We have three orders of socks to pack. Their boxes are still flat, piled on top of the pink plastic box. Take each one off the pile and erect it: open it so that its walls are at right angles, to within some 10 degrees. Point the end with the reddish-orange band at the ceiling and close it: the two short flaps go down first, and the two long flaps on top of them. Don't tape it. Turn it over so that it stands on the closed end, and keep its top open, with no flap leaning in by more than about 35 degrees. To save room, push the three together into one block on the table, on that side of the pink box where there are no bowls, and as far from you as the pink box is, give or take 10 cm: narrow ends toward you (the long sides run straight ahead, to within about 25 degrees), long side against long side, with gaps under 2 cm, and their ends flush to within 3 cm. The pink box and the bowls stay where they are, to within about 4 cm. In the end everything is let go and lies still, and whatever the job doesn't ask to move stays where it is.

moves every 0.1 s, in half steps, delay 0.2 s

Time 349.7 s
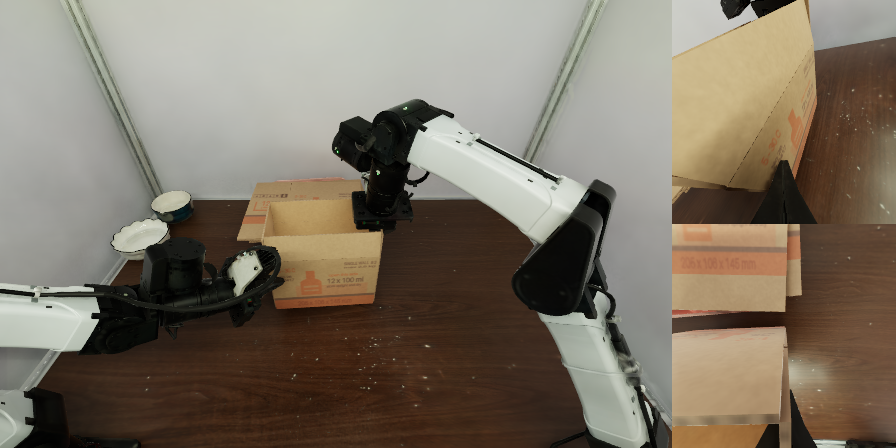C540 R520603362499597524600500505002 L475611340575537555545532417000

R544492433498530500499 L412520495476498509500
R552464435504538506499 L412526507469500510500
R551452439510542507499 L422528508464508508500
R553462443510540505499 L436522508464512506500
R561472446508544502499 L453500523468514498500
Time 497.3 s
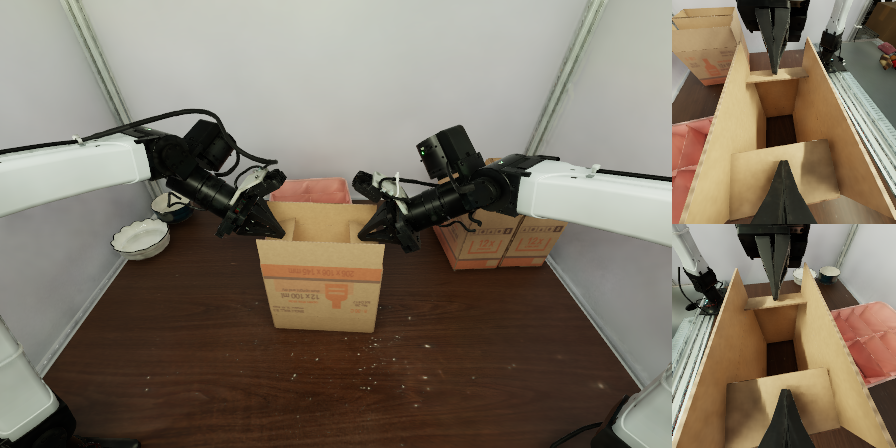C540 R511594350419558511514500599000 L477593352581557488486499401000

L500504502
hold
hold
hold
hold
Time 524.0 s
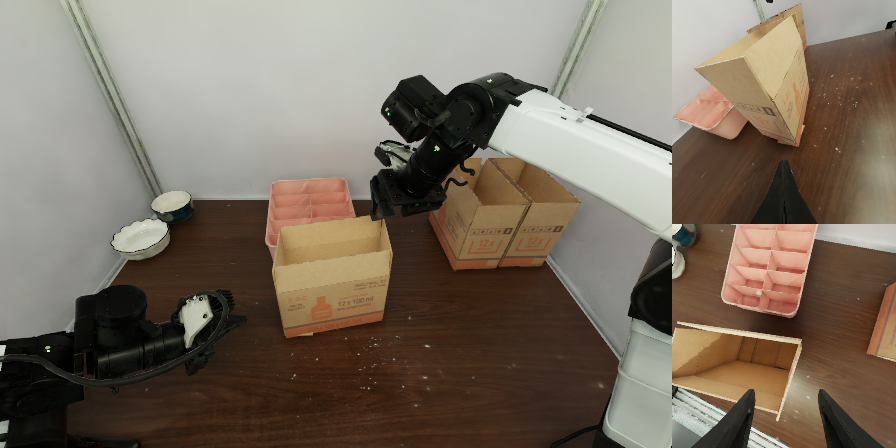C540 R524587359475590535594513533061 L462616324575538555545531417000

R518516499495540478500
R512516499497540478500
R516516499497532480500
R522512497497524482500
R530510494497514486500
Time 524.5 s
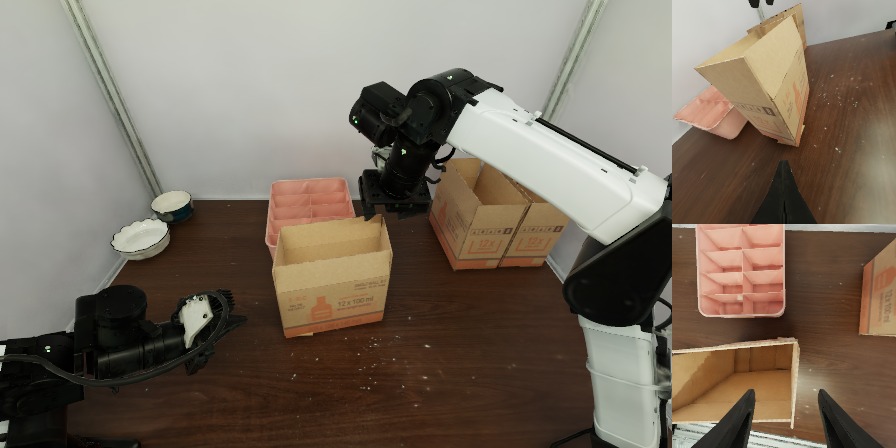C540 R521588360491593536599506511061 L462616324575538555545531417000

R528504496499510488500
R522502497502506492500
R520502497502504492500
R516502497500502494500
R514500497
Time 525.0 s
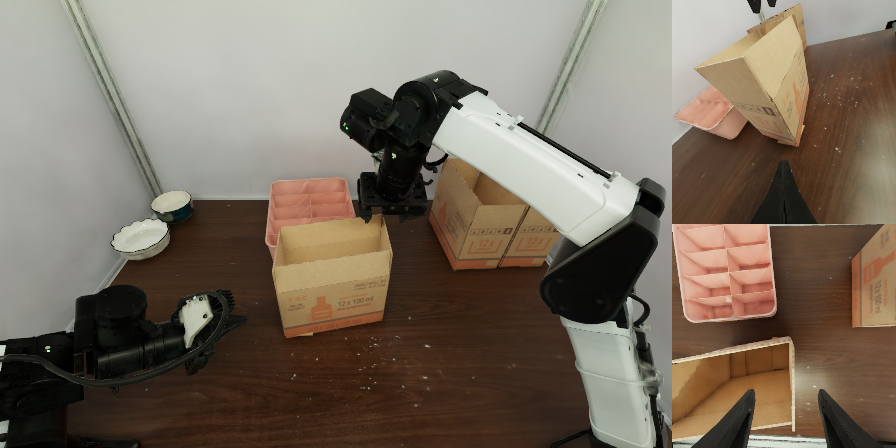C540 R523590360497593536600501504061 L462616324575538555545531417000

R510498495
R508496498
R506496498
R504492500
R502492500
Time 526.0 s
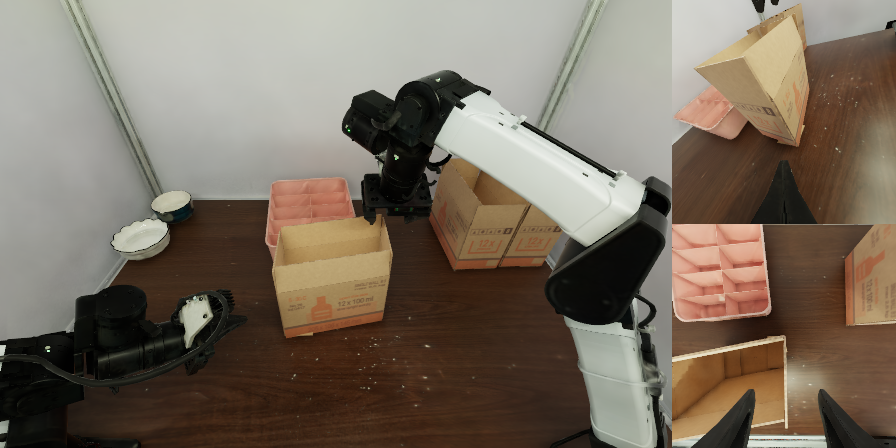C540 R525590359500594535600499503061 L462616324575538555545531417000

hold
R496500502
R496500500
hold
R496500502
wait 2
R496502500
R498506500
R498506500
R500506500
R500536500486500497500
R504566498472500496500
R502594496466500494461
R504606496464500496461
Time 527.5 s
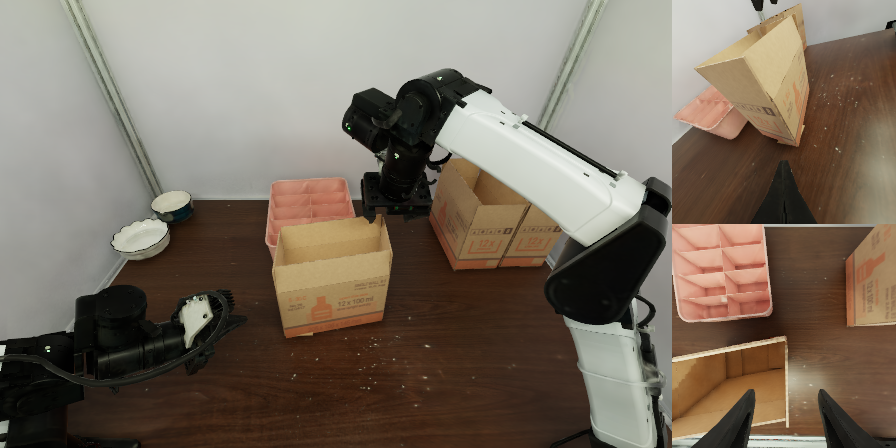C540 R524591359500594533600499504061 L462616324575538555545531417000

R503592490470500498475
R497582490480498501489
R492572496488498503489
R492558498494498504493
R492532502500500506500
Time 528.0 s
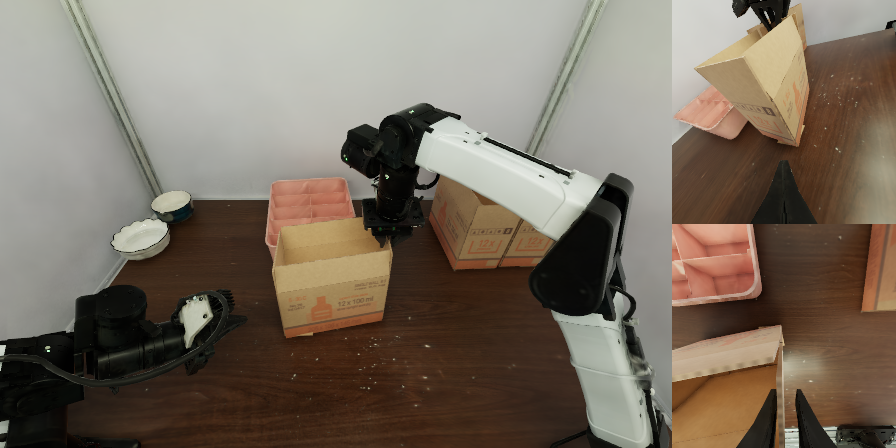C540 R526607358504598517600495504017 L462616324575538555545531417000

R494512504502500508487
R498502502502502506487
R502508500500502504494
R504514498
R504512496
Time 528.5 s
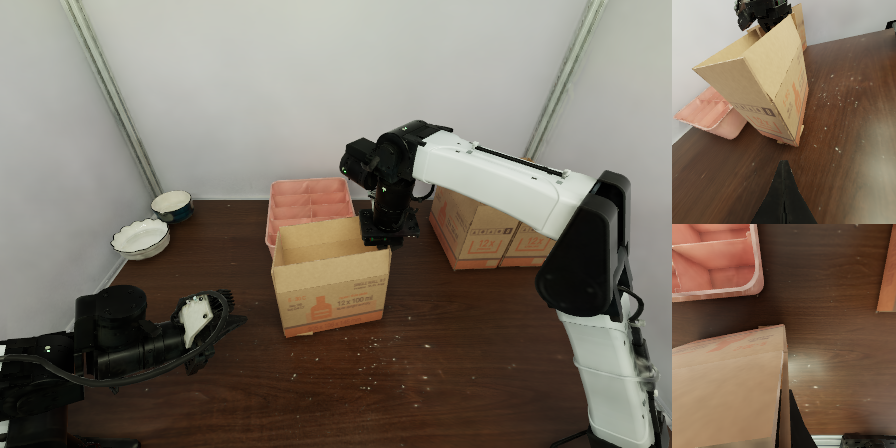C540 R524611359502599517600498505002 L462616324575538555545531417000

R504512496
R504472496
R504432498
R504432498
R506446496
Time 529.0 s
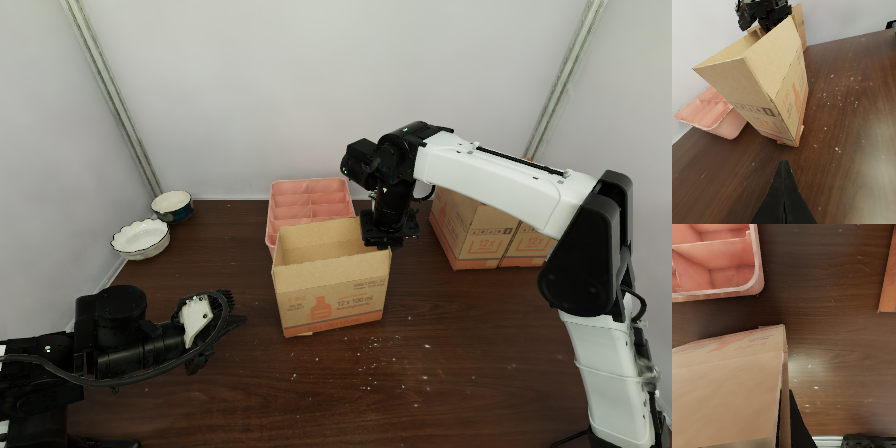C540 R524610359501599517600498505002 L462616324575538555545531417000

R519484481494502494499
R519500481492502492499
R511498489496502496499
R508496492
R506496494
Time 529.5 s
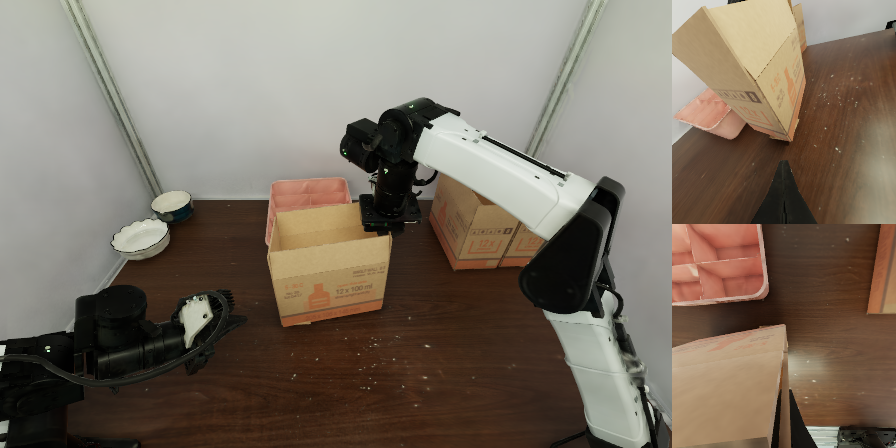C540 R524603359500598517600499505002 L462616324575538555545531417000

R504496498
R500496500
R498496502
R498494502
R498496502
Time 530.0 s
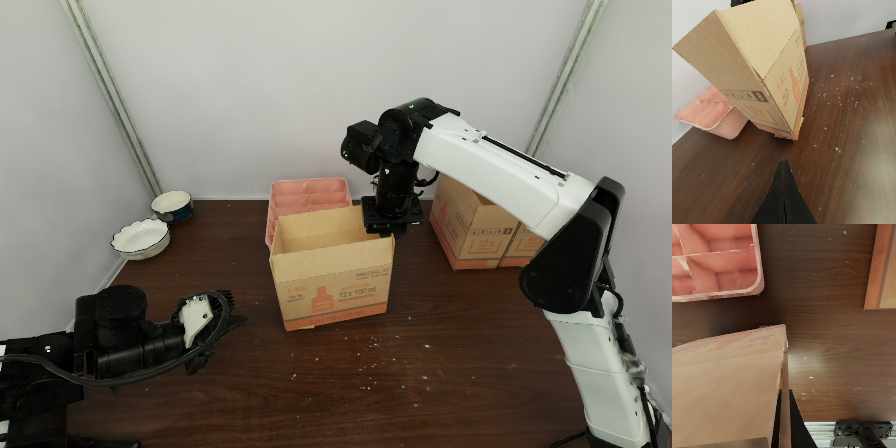C540 R525603358502599515600497504002 L462616324575538555545531417000

R498496502
R498496504
R498496502
R498496502
R498496502
R498496502
R498496502
R498496502
R498496502
R498496502
R498496502
R498496502
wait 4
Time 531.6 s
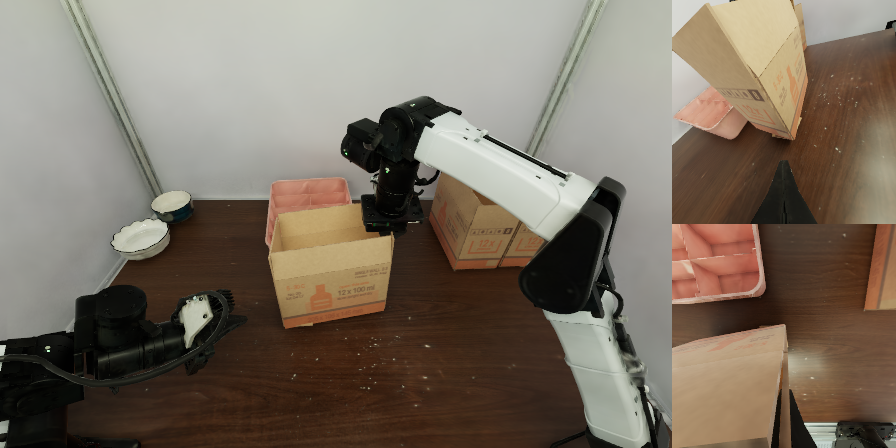C540 R525603358501599516600498504002 L462616324575538555545531417000

hold
L528494506
L557488513
L561484515
L571466524504496494500
L572456530503492490500
L566452528505492488500
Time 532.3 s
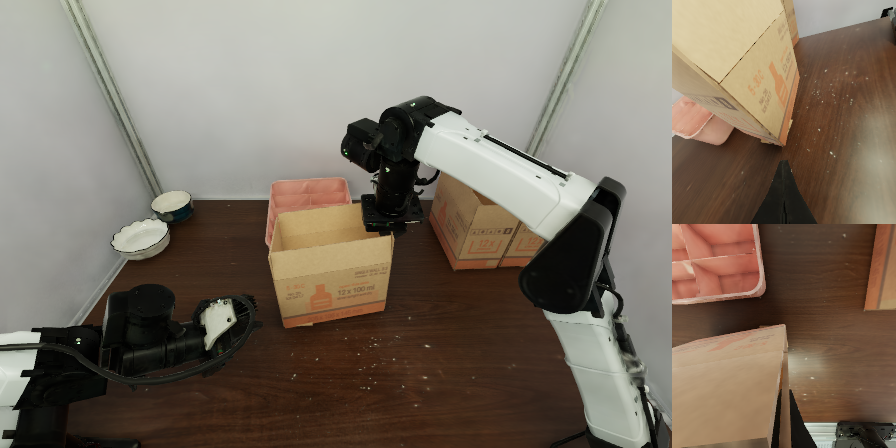C540 R525603358501599516600498504002 L469619324574544551540532414000

L560464535503492490500
L548476537501492490500
L534482534500492492500
L518480537502494492500
L500478542502494492500
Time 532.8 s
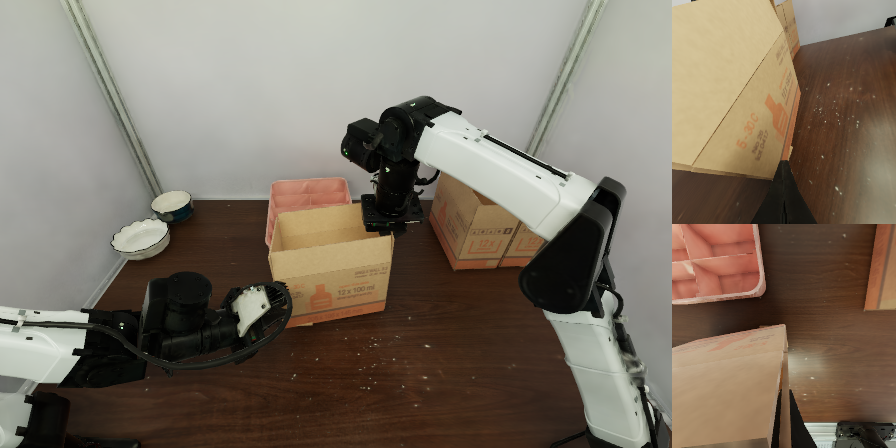C540 R525603358501599516600498504002 L481616328575542552541532415000

L495480546502494494500
L495484546500496496500
L500486534
L501488524
L501490518
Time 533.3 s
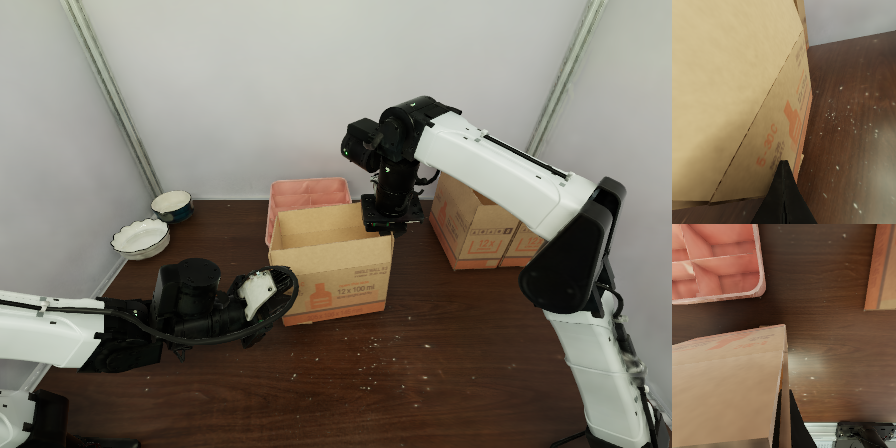C540 R525603358501599516600498504002 L481615335573540555545531416000

L501490520
L499490524
L498490528
L499490524
L501488518
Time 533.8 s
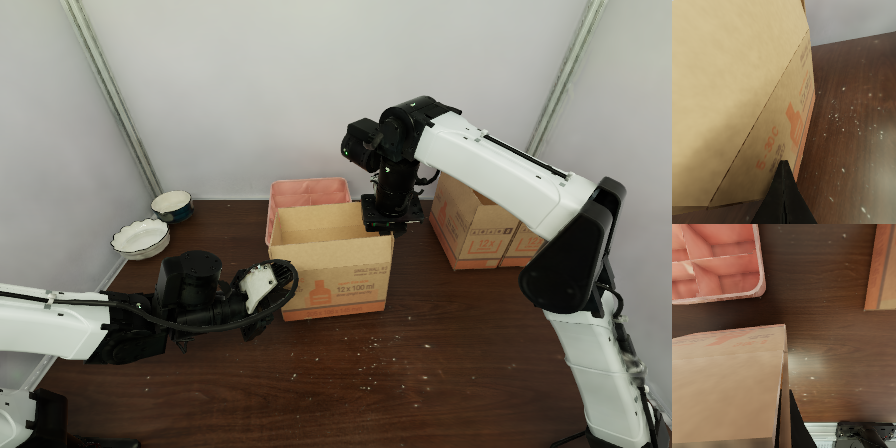C540 R525603358501599516600498504002 L481615337574541554544531416000

L503486512
L503486510
L503486510
L501486510
L501488510
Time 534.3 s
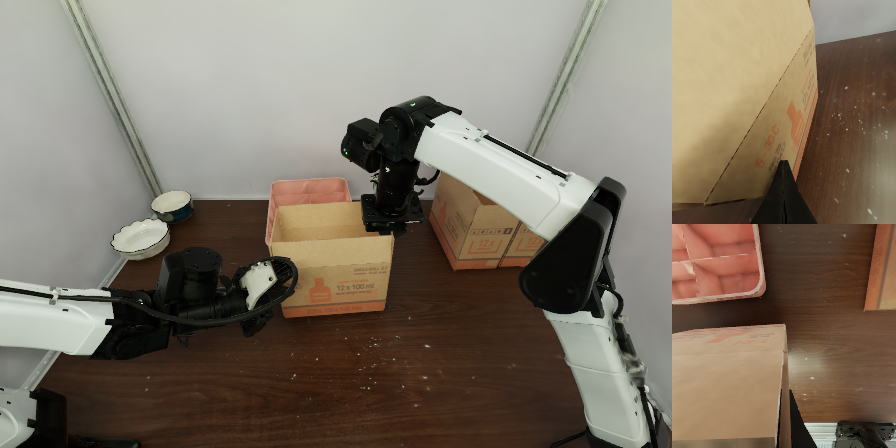C540 R525603358501599516600498504002 L481615339574541553544531416000

L500494506
hold
hold
hold
hold
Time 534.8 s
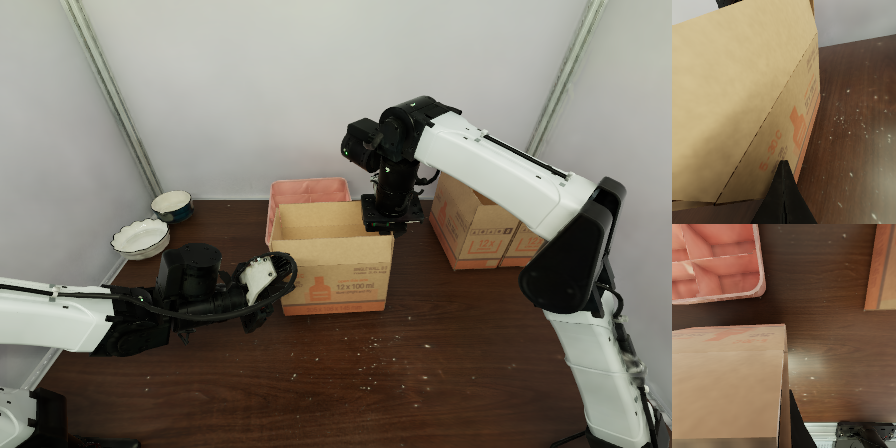C540 R525603358501599516600498504002 L481613340574539554544531416000

R504500502 L485498475
R510498503 L471496448
R512498503 L458496432
R517496479500512500499 L433504444492500504500
R519496453498526500499 L410516473484498509500
R519496443500530500499 L409530493479496513500
R523480441504538504499 L408538501473500516500
R521474441508542506499 L416544499467506516500
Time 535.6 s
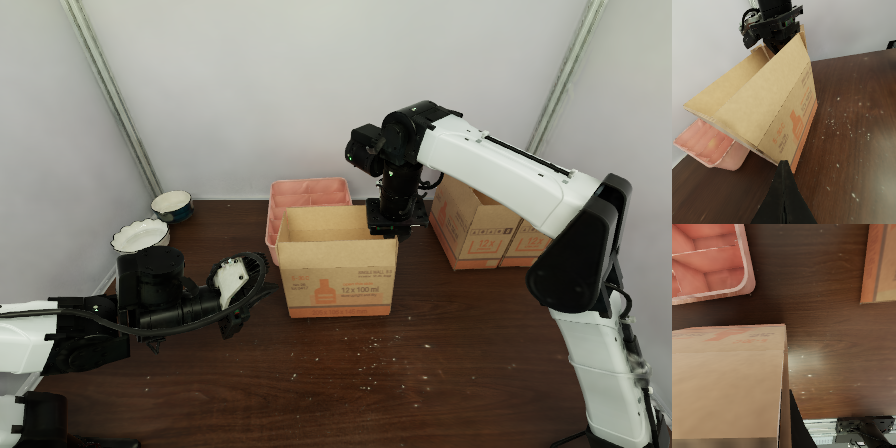C540 R528605356505599513600495498002 L473604334577533555546532417000

R523478451508540504499 L428548494467510516500
R529482452508544502499 L436530508468510508500
R529488454508546500499 L449510515470514502500
R530492456506542500499 L459502514472514498500
R530490456506542500499 L468500528472514496500
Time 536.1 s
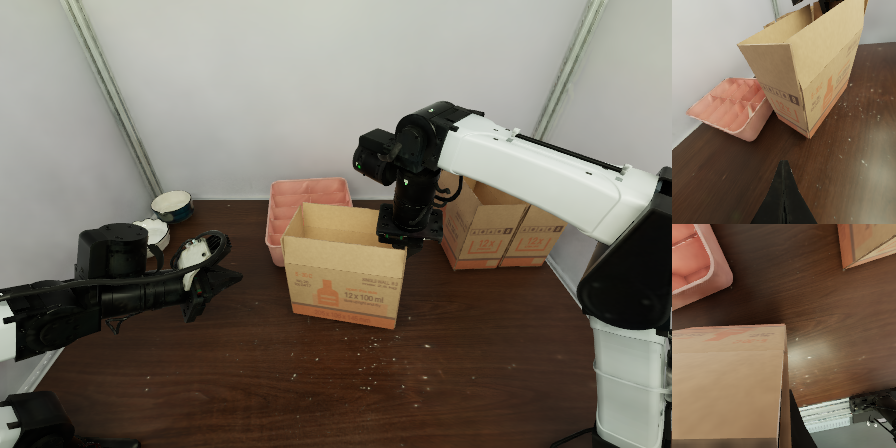C540 R532602347507599512597496476002 L457606341573542554549523416000

R532490456506544500499 L480504531471516492500
R532492460506540500499 L488506529473516491500
R534494460506544498499 L492500539475512487500
R534494458506546498499 L498494542477512485500
R532496462504542496499 L506492538481510485500
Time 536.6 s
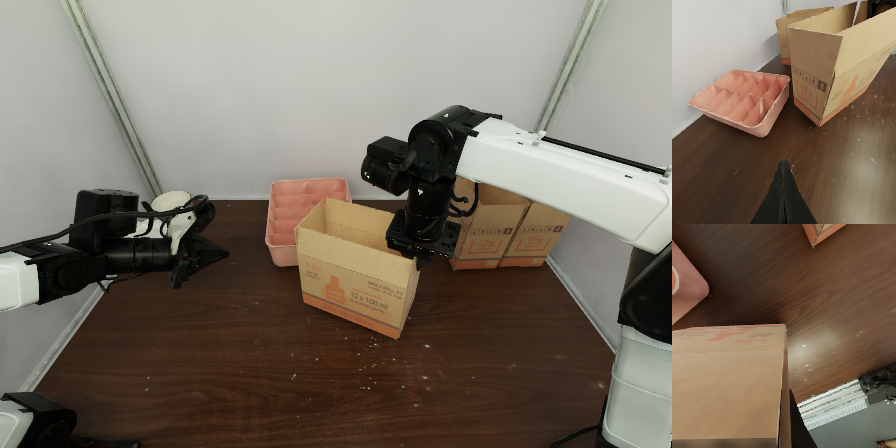C540 R537601340510599511588497453002 L449603353575545549550510414000

R538496458504546496499 L505500518483508489500
R542496456502550496499 L506504494488506493500
R552498455502556494499 L507504484490506495500
R556498459502560494499 L505504486492506496500
R560500469500562494499 L505504486492504496500
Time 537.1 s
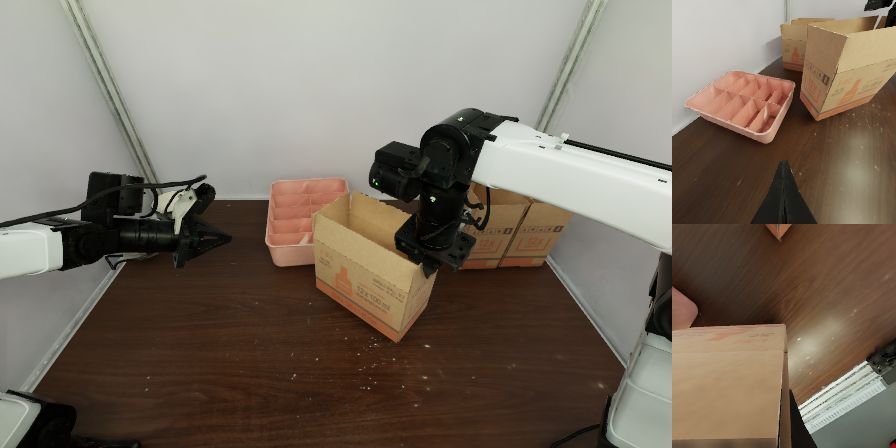C540 R540600335511599510573499432002 L448602361579543544548503412000

R563502478500562492499 L503506488492504496500
R564504490500562494499 L503506488492502498500
R566506500500564494499 L501508490492500498500
R555506521498558498499 L500508492492500500500
R544506538496552500499 L500506494
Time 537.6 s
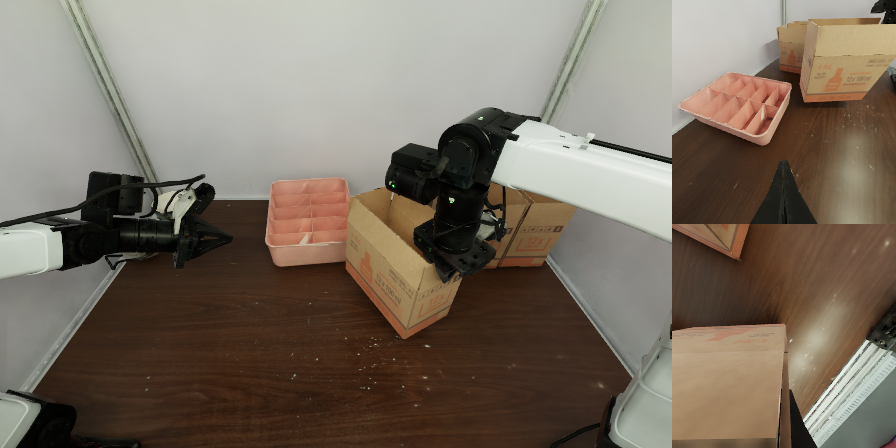C540 R547600333514599507546500411002 L449601360580542542546501411000

R525508557496540502499 L500504496
R506512572498532502499
R492514579498524502499
R493512554498516500499
R495510556500514500499
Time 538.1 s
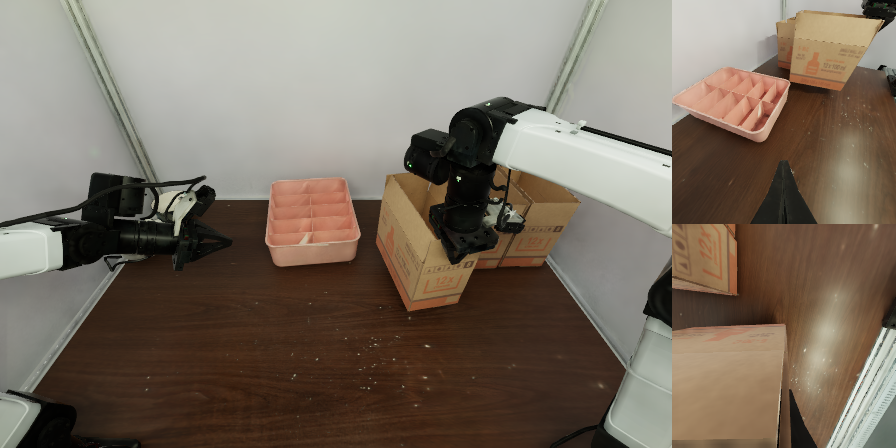C540 R553601345514599505519502402002 L449603359580544541546498411000

R499510556502512500499
R500510574506514500499
R505512558504512500499
R505512560506510498499
R506510564508506500499
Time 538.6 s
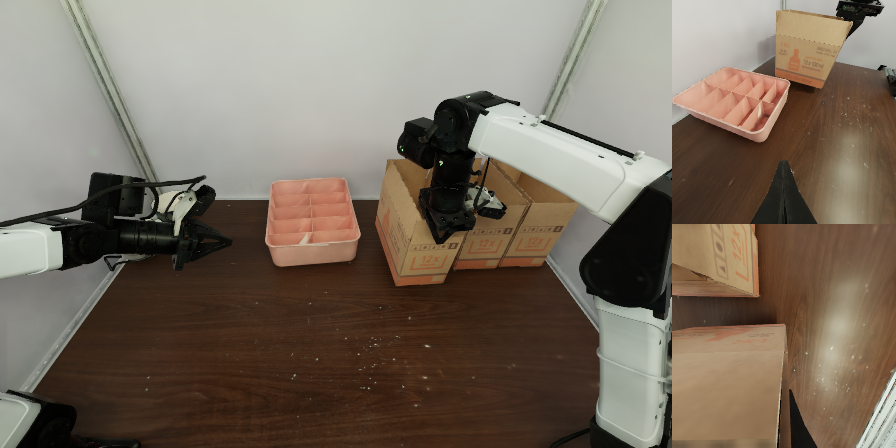C540 R551603360512599507511506401002 L449602359580544541546498411000

R503508580512506499499
R508510566508504498499
R521516549502502494499
R532518532500500492499
R531512516497498490499
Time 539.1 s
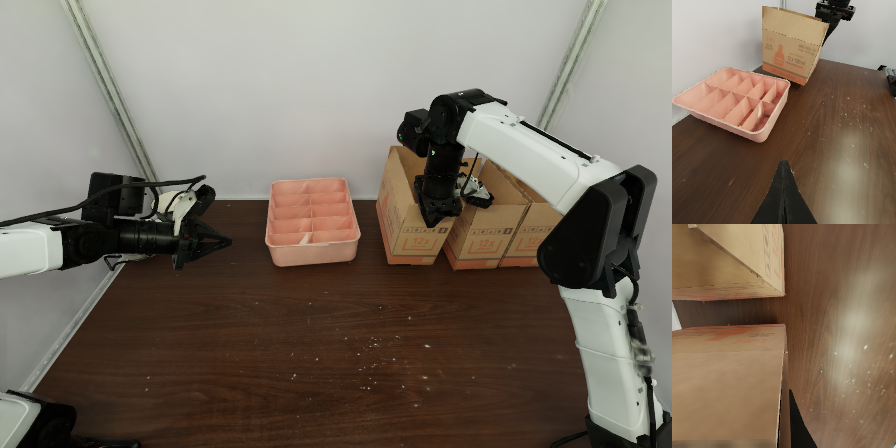C540 R550605374509599512505512401002 L449602359580544541546498411000

R538512506495498490499
R538512500493498488499
R538512496493498488499
R538516492491498488499
R535518490491498488499
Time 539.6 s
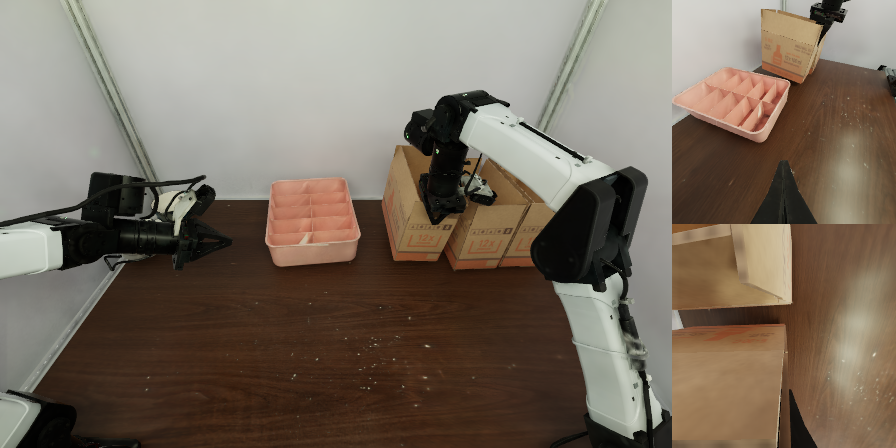C540 R555606378509599512504512401002 L449602359580544541546498411000

R533518488489498489499
R527514486491498490499
R521514487491498490499
R515518487491498490499
R513520487491498490499
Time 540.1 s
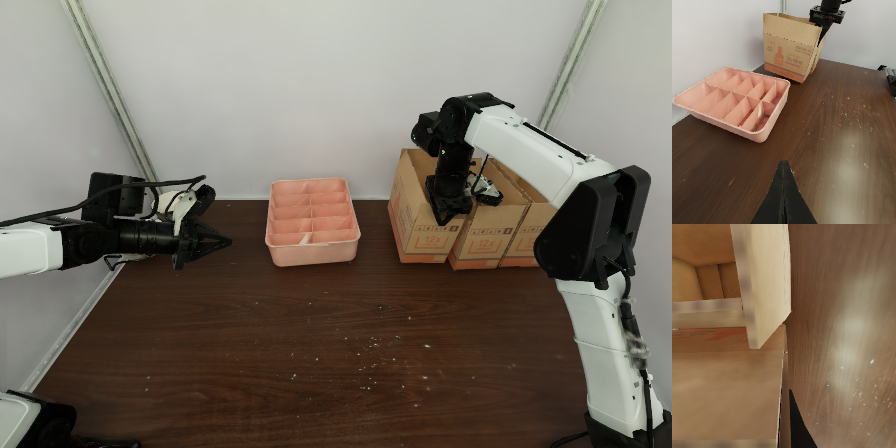C540 R559608378511599509504509400002 L449602359580544541546498411000

R513522487491498490499
R513522487491498490499
R513520487491498490499
R513518487491498490499
R513518487491498490499
R511516489493498490499
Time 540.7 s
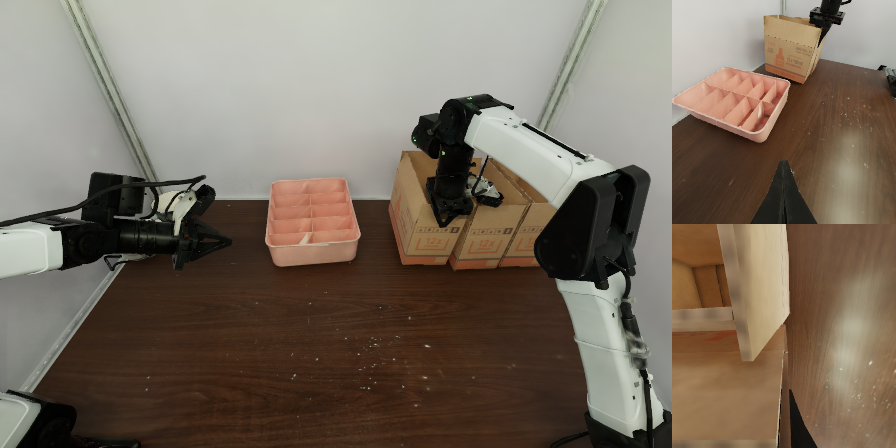C540 R559608378512599508504508400002 L449602359580544541546498411000

R508512494496500494499
R504506496
hold
hold
hold
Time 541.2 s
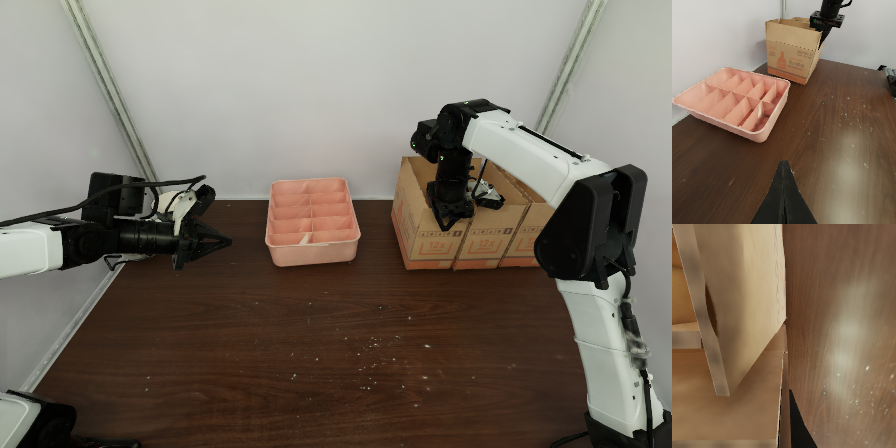C540 R560610377515599506505505400002 L449602359580544541546498411000

hold
R500500498498500500534
R500500500498500500534
R500500500500500500527
hold
R498494502
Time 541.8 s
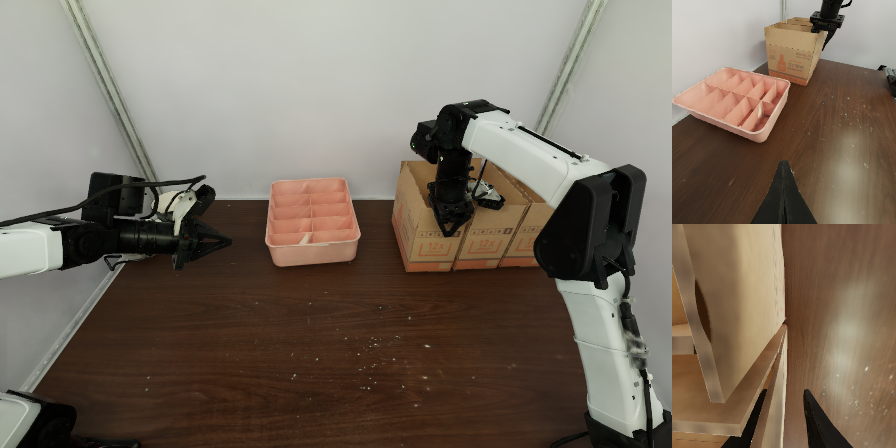C540 R561611377516599505505504400034 L449602359580544541546498411000

R498494502
R498494502
R498450496514498503500
R500404492528498504500
R499366484540498504500
R499334478552500503500
R496344470554500501500
R496368468554502499500
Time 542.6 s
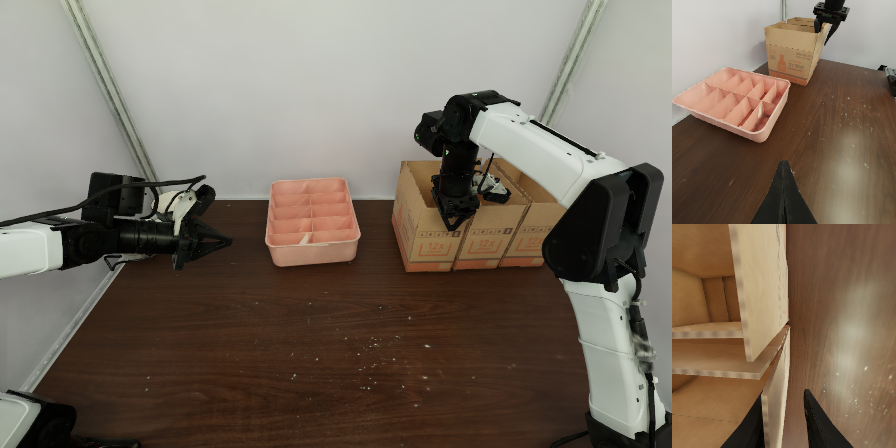C540 R561603376516598514505513401034 L449602359580544541546498411000

R491408476548504499500
R481440487544506498500
R480456497536490494500
R482466501527476488500
R492464496523464483500
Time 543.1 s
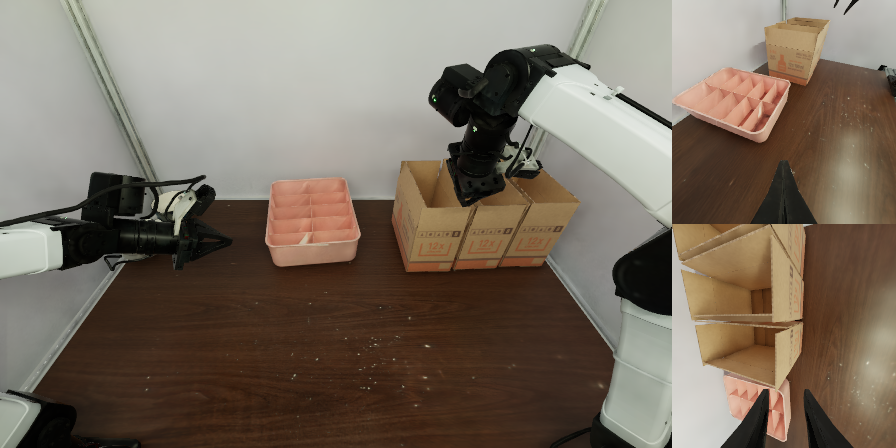C540 R560583368517591539508538408034 L449602359580544541546498411000

R496460492521456479500
R495458486521452477500
R493458484521448475500
R493464482518448473500
R491466482518448471500
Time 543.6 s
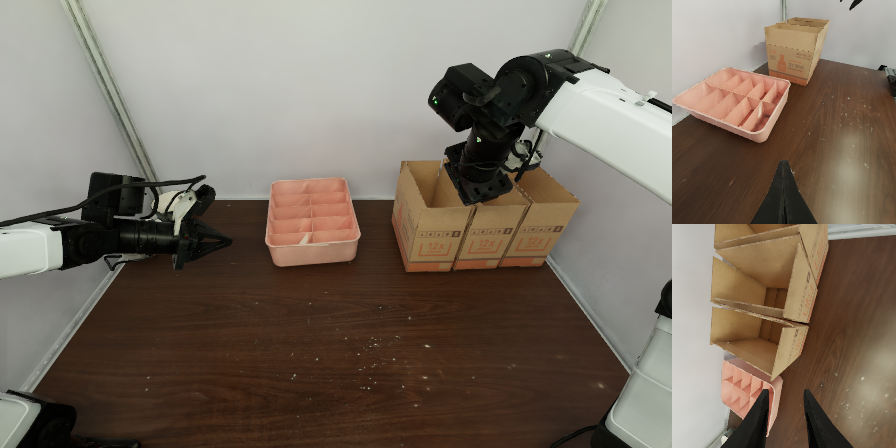C540 R559579365517585549531543415034 L449602359580544541546498411000

R491468482518450471500
R491470480520450471500
R491470478520450469500
R491470476520450469500
R491468476520452469500
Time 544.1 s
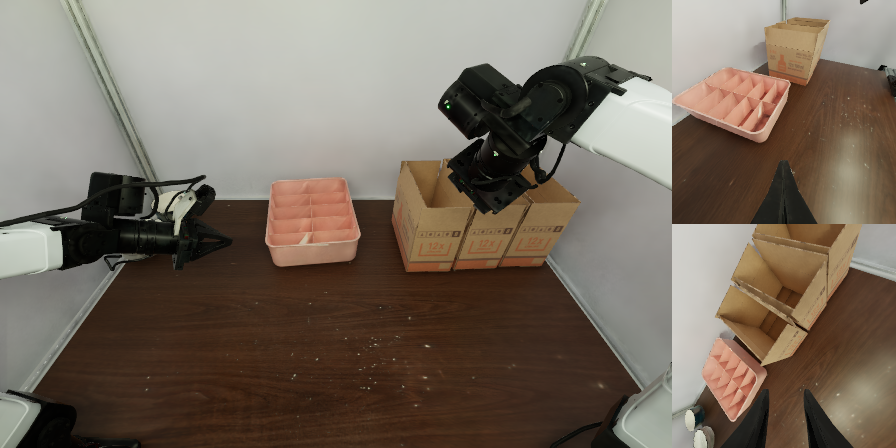C540 R559577359515580558562538431034 L449602359580544541546498411000

R491474476520452469500
R491476474522454467500
R490478472522454467500
R490478471522454467500
R492478470522456467500
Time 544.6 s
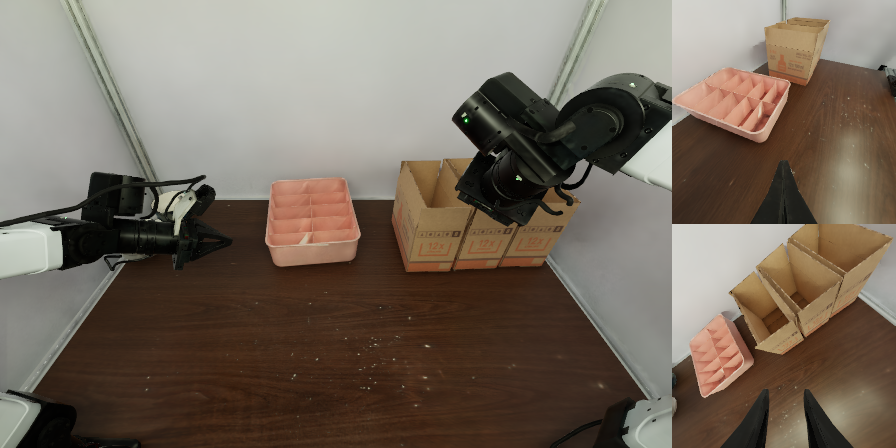C540 R559575351512574567585527455034 L449602359580544541546498411000

R492480470522460469500
R491482474522464471500
R491484480521470475500
R491486486517476481500
R491486490515482485500
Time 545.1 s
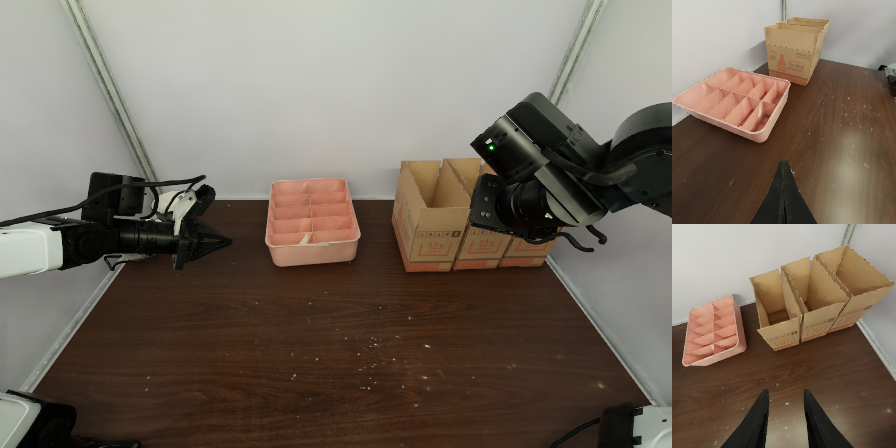C540 R559573343507566574598511481034 L449602359580544541546498411000

R491488490515484487500
R491490488513484489500
R491490488513486489500
R494488492514488491500
R492490498512492495500
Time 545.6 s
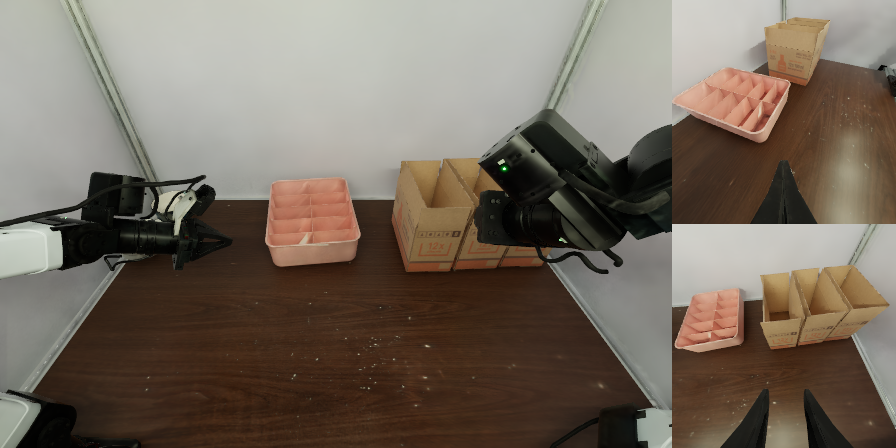C540 R559573339505563578600500494034 L449602359580544541546498411000

R494492502510496499500
R492490504508498504500
R490490507508498504500
R490492505508498504500
R490490505508498506500
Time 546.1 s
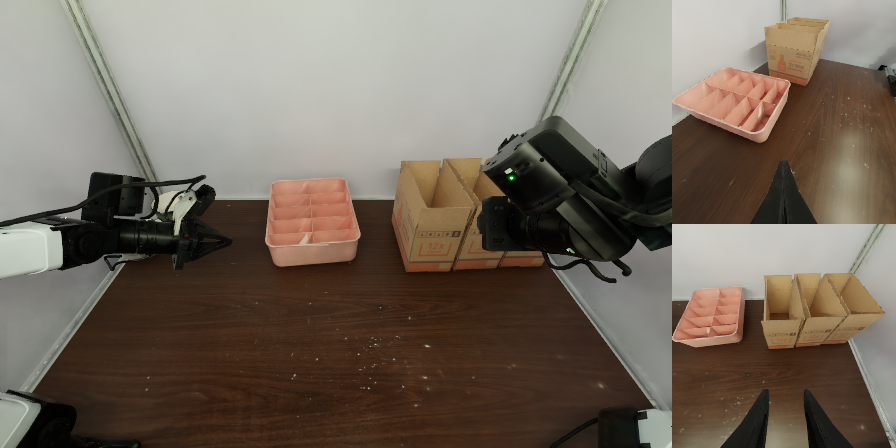C540 R559573338505561579600496498034 L449602359580544541546498411000

R492492504506500506500
R494492504504500504500
R496496504
hold
hold
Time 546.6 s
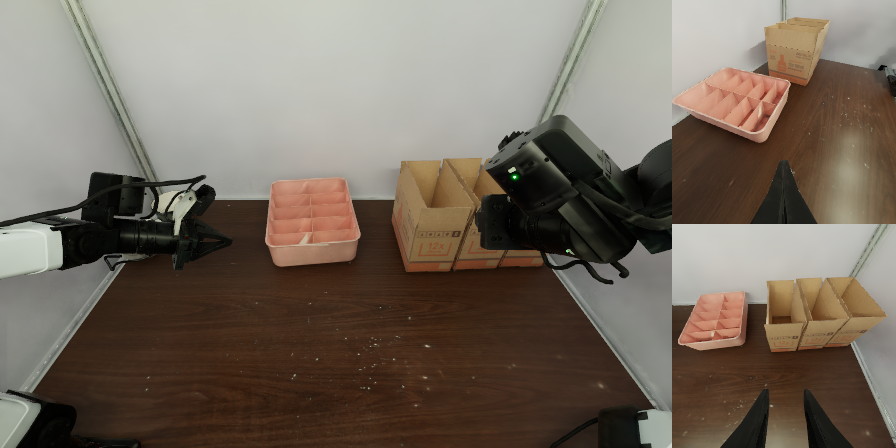C540 R558572339503558581600498498034 L449602359580544541546498411000

hold
hold
R500502498498500500540 L500500500500500500540
R500502498498500500540 L500500500500500500540
R500502500498500500540 L500500500500500500540
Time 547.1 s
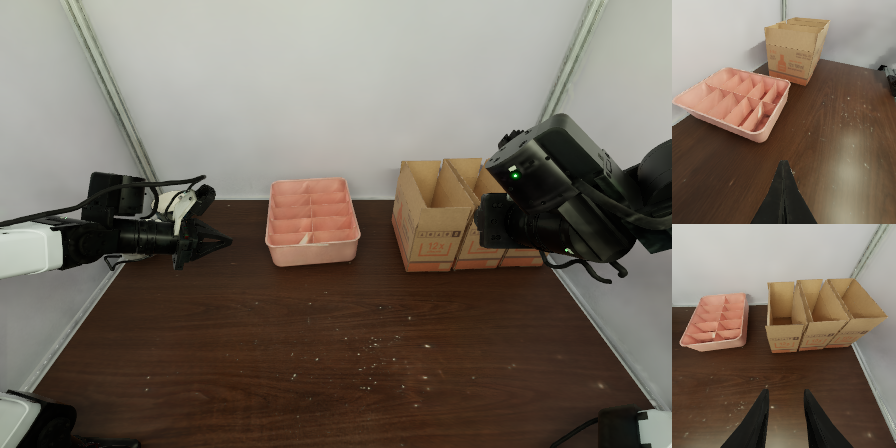C540 R558572339503558582600498498041 L449602359580544541546498411005

R500502498500500500522 L500500500500500500540
R500502500500500500516 L500500500500500500540
R500502500500500500505 L500500500500500500536
L500500500500500500516
L500500500500500500508
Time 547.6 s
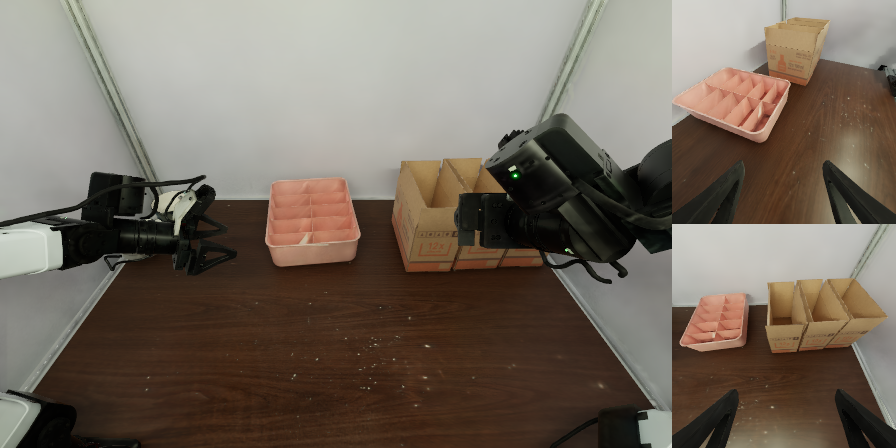C540 R558572339503558582600498498094 L449602359580544541546498411082

hold
hold
hold
hold
hold
hold
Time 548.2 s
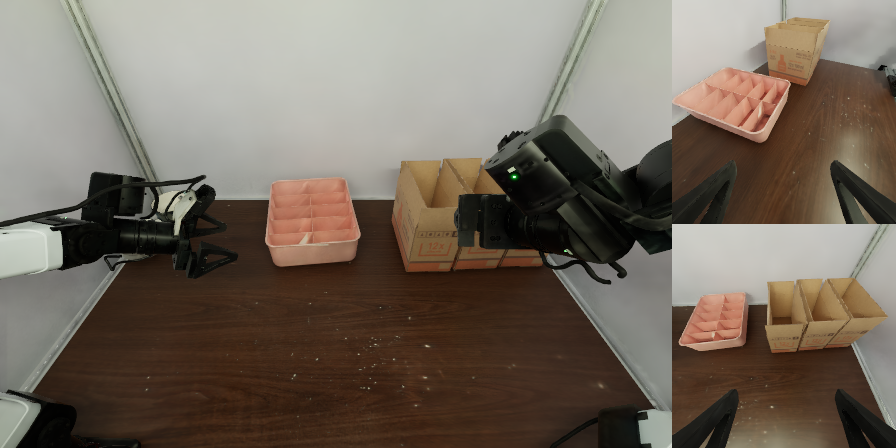C540 R558572339503558581600498498094 L449602359580544541546498411094

hold
hold
hold
hold
hold
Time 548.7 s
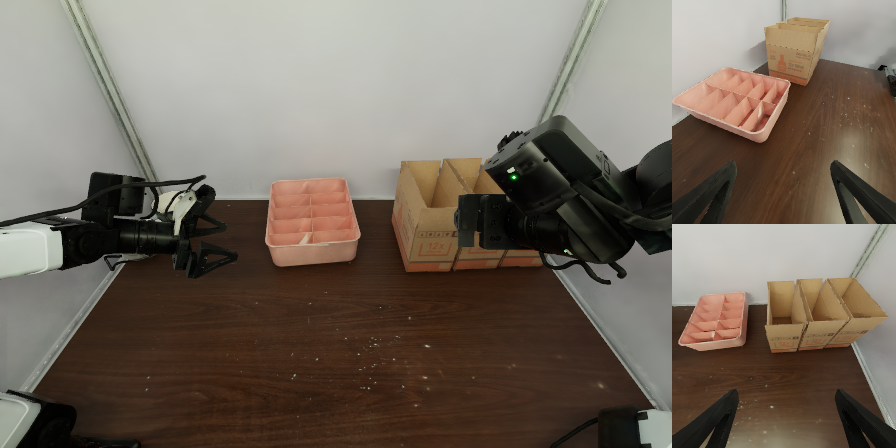C540 R558572339503558581600498498094 L449602359580544541546498411094

hold
hold
hold
hold
hold
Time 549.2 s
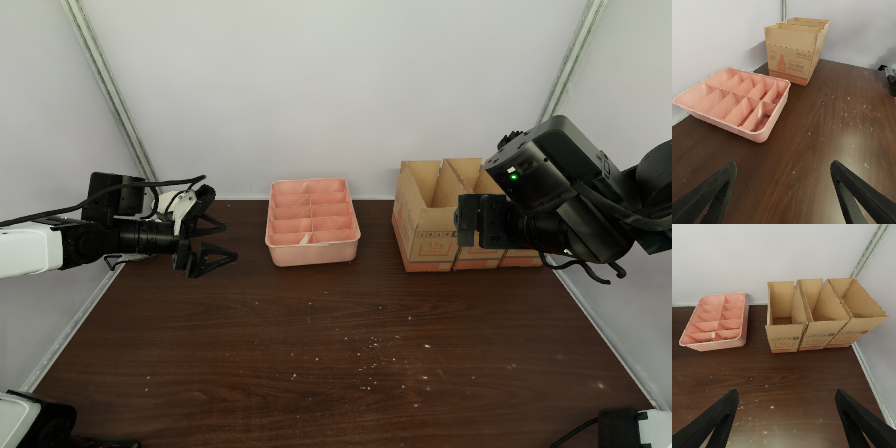C540 R558572339503558581600498498094 L449602359580544541546498411094

done
